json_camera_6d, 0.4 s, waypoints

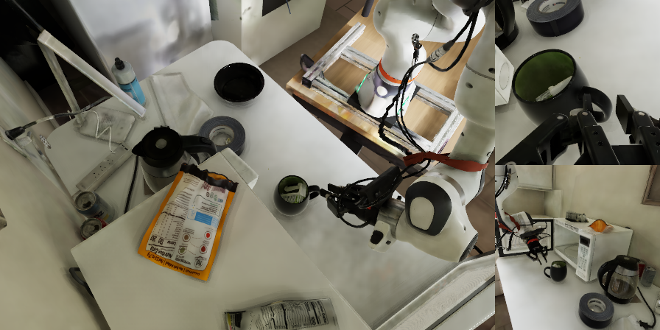R 221 71 873, -62 -27 74, 77 -40 50, 30. Camera 922, 0 -45 -89
{"arm": {"position": [0.221, 0.071, 0.873], "rotation": [-0.163, -0.877, -0.453, 0.766, -0.401, 0.502], "gripper": 0.030}}

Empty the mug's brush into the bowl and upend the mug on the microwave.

{"arm": {"position": [0.236, 0.087, 0.896], "rotation": [-0.249, -0.782, -0.571, 0.700, -0.553, 0.452], "gripper": 0.030}}
